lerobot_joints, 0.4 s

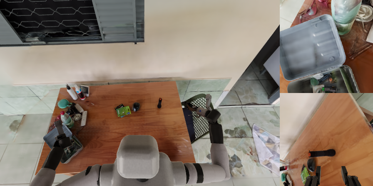R joints 5 50 12 -94 136 50 -45, 509 -346 200, 67 47 -58, -29 -55 -78, 39. L joints -100 114 116 -119 -124 44 58, 253 544 119, 21 31 -93, 50 -85 -17, 51. Camera -98 1 1250, 57 0 -82, -2 -100 -2
{"right_j1.pos": 4.9, "right_j2.pos": 50.4, "right_j3.pos": 11.9, "right_j4.pos": -93.7, "right_j5.pos": 136.2, "right_j6.pos": 50.0, "right_j7.pos": -45.2, "right_grip.pos": 56, "left_j1.pos": -100.5, "left_j2.pos": 114.1, "left_j3.pos": 115.6, "left_j4.pos": -119.2, "left_j5.pos": -124.1, "left_j6.pos": 44.0, "left_j7.pos": 58.2, "left_grip.pos": 72}

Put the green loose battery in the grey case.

{"done": true}
